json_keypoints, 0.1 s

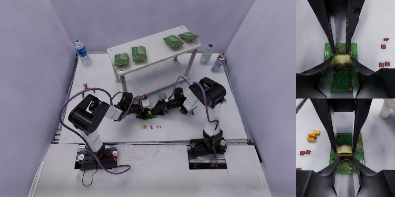R 231 -20 24, -11 98 -18, 99 10 -3, 19. L 224 8 35, 8 -91 -42, -100 -9 1, 27. Camera -204 70 941, 50 -7 -86, -10 -99 1
{"right": {"points": [243.5, -137.7, 46.0, 211.7, -22.3, 24.7, 250.1, -18.4, 23.7]}, "left": {"points": [214.9, 116.2, 85.5, 200.7, 5.4, 35.8, 247.9, 9.7, 35.2]}}

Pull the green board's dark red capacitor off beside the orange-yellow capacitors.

{"right": {"points": [243.5, -135.8, 47.3, 220.9, -19.5, 25.4, 241.5, -17.4, 25.1]}, "left": {"points": [214.6, 115.8, 85.8, 208.3, 5.7, 35.8, 239.7, 8.6, 35.4]}}
